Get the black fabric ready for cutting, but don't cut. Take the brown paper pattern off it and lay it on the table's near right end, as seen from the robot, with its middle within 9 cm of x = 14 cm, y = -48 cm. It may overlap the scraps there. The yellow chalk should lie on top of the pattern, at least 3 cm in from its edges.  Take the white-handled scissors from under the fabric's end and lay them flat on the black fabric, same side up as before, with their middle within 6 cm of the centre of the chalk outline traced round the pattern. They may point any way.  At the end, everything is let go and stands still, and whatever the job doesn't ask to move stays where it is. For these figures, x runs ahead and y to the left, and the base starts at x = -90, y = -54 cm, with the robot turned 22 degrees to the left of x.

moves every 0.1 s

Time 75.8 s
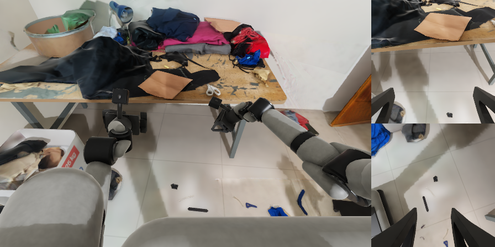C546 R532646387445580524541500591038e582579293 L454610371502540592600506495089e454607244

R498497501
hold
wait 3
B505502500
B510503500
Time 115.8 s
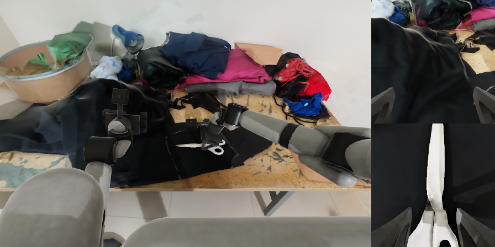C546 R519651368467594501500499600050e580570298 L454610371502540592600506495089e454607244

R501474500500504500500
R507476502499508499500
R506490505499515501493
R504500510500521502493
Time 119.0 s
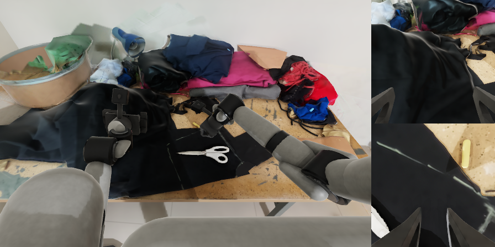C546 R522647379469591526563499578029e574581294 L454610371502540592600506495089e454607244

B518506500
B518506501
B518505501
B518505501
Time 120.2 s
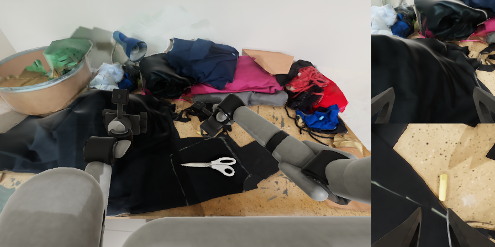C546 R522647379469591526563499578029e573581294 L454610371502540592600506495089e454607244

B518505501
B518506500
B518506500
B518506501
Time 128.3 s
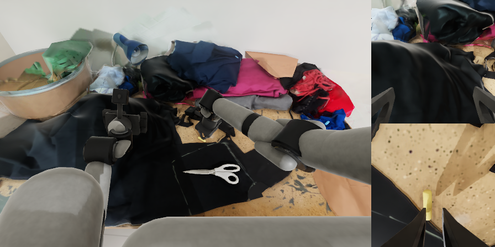C546 R522654379488599510562500578018e557570305 L454610371502540592600506495089e454607244

R497506499
R497506499
R497507499
R496508498
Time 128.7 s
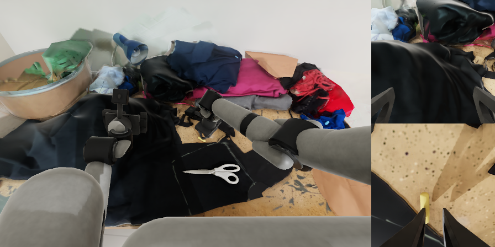C546 R522655379488599511563499578019e556569305 L454610371502540592600506495089e454607244

R500500500
R500500500500500500500
R497500499
R497500498
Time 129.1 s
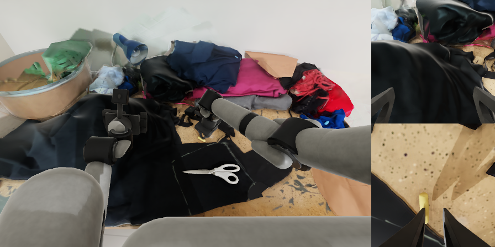C546 R522654380488599511563499578020e555569305 L454610371502540592600506495089e454607244

R499501497
R499501497
R497497498500500502500
R496494498
R496496496503500504508
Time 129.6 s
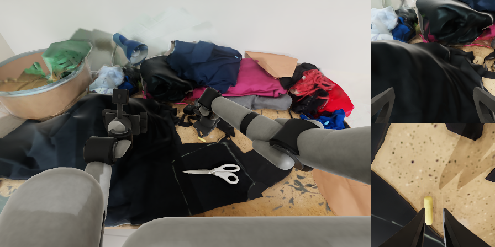C546 R519652380484598513562499578021e557570304 L454610371502540592600506495089e454607244

R495500494505500507508
R500505493502500505505
R506508493
R503503497
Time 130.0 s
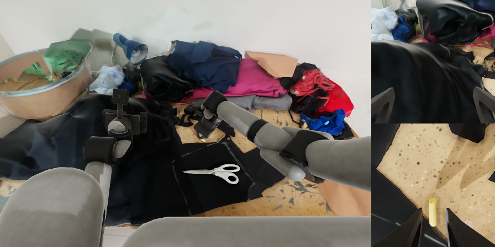C546 R518652379480597516562500578026e562575302 L454610371502540592600506495089e454607244

R499501498
R499500498
R498500498
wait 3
R501502499
R501504499
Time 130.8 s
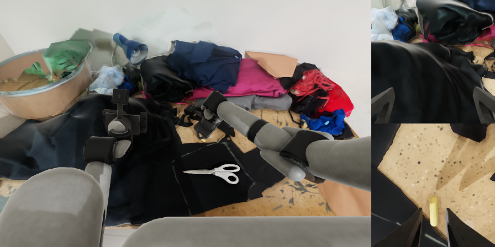C546 R518653379479597516562500578026e562575301 L454610371502540592600506495089e454607244

R501506499
R501507499
R501507499
R500506500
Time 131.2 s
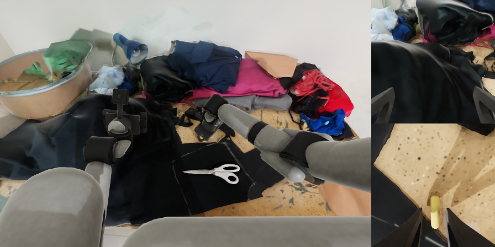C546 R519656378479597515562501578026e562575301 L454610371502540592600506495089e454607244

R501505501
R500505501
R500500500
R500500500
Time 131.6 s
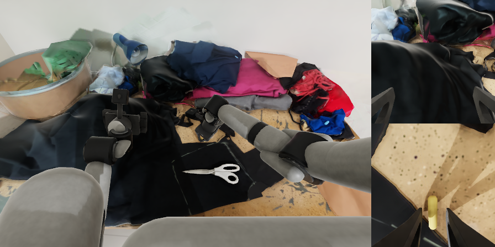C546 R519656378479597515562501578027e562575301 L454610371502540592600506495089e454607244

hold
hold
hold
R500500501500500500486
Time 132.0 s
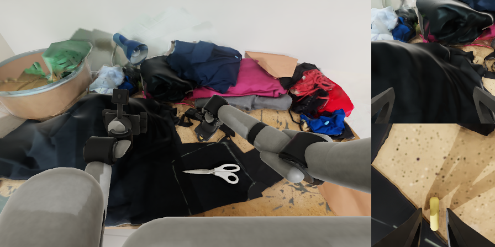C546 R519656378479597515562501578024e562576301 L454610371502540592600506495089e454607244

R500500500500500500486
R500500500500500500492
hold
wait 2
R500500501
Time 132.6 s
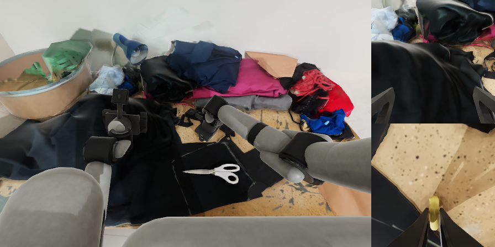C546 R519656378479597515562501578012e562576301 L454610371502540592600506495089e454607244

R499500502
R500502502
R499502502
R500500500
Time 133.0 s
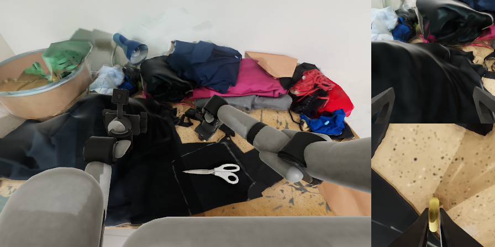C546 R519656379479596516562500578012e561575301 L454610371502540592600506495089e454607244

R500500500
hold
R500498500
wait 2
R499500500
hold
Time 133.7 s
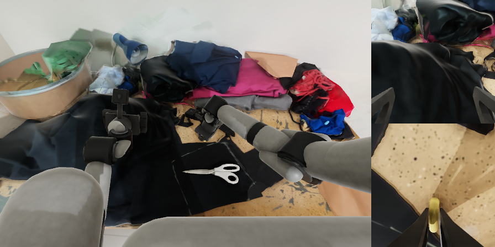C546 R519657378479597515562501578012e561575301 L454610371502540592600506495089e454607244

hold
hold
R500502501
R500502501
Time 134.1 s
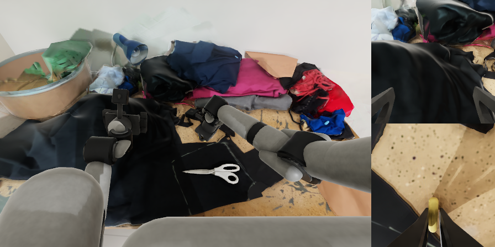C546 R519656379479597516562501578012e561575301 L454610371502540592600506495089e454607244

R501502501501500499487
R499505499500500500487
R501505499499500500492
R502504498500500500492
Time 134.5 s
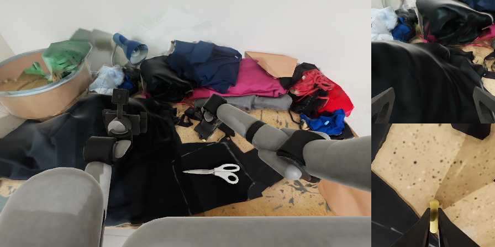C546 R519656379479596516562501578008e561575302 L454610371502540592600506495089e454607244

R502504498500500500492
R501504498
R500503498
R501502498
R500502498
R500500500
hold
R500499499
R501499498
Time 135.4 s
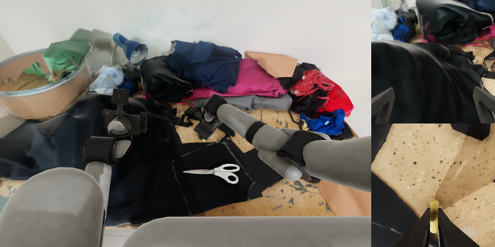C546 R519656379479596516562500578008e561575302 L454610371502540592600506495089e454607244

hold
hold
hold
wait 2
R501499499500500500514
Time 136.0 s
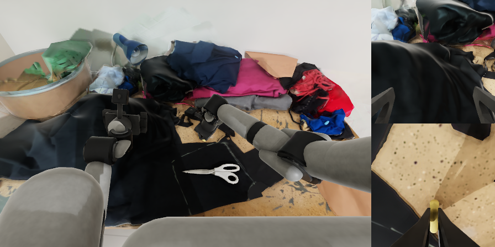C546 R519656379479596516562500579009e561575301 L454610371502540592600506495089e454607244

R500499500500500500505
hold
R499498501
R500498501
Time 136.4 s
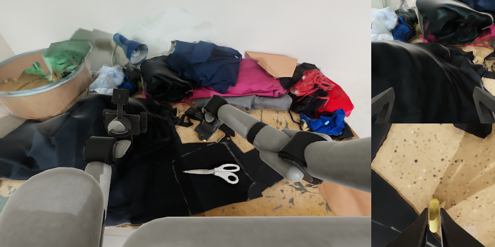C546 R519656379479596516562501579013e562575301 L454610371502540592600506495089e454607244

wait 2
R500500501
R500502501
R499503501
R501504501
R499503502
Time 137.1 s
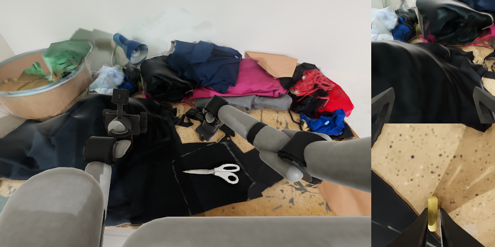C546 R520657379480597516562501578013e561575301 L454610371502540592600506495089e454607244

R500500500500500500500
hold
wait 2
R500500500500500500495
R500500500500500500495
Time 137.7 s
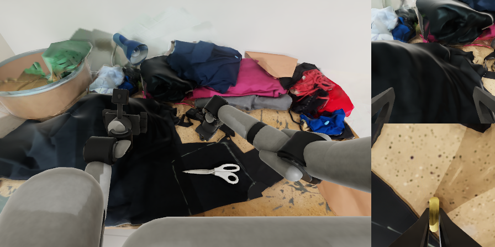C546 R520657379480597516563501578010e561575301 L454610371502540592600506495089e454607244

hold
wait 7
R500497500
R499495500
R499493500
